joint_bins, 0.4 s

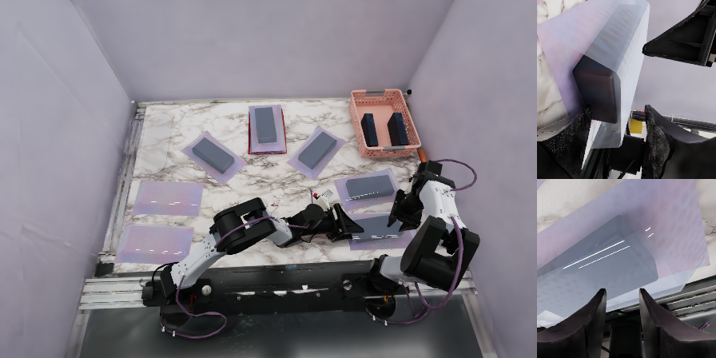R joints -28 78 48 -55 0 0, 172 -395 60, 8 -4 -100, -47 -88 0, 33. L joints -67 136 69 55 12 -86, 162 -261 41, 16 -96 -21, 2 -21 98, 52. Camera -148 45 959, 49 -3 -87, -4 -100 1

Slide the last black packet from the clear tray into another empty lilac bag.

128 128 128 128 128 128 96 126 133 139 124 127 129 153
